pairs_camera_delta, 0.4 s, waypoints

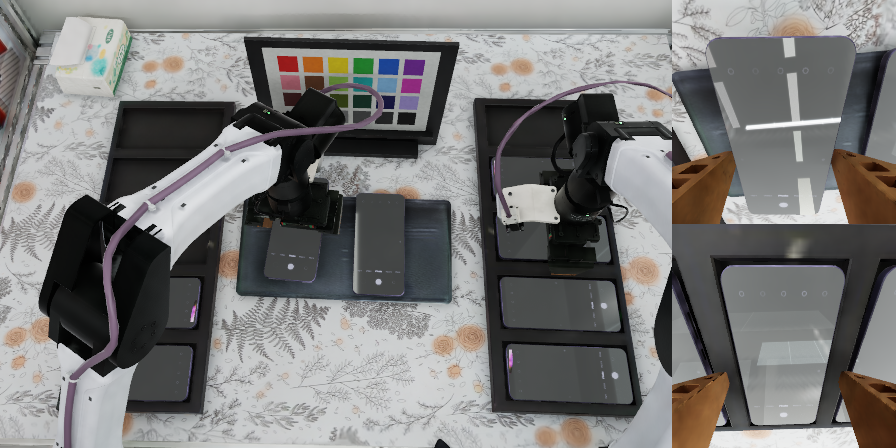R 319 11 895, 2 39 92, 4 -92 39, 88. L -57 -1 895, 4 37 93, 99 10 -8, 75. Camera 863, -2 -42 -91

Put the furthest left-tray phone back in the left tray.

R: position x=+0 y=+0 z=+0 rotation rx=+0.0 ry=+0.3 rz=+0.1 grip=+1 | L: position x=-61 y=-21 z=-22 rotation rx=+1.8 ry=+9.4 rz=+21.1 grip=-13
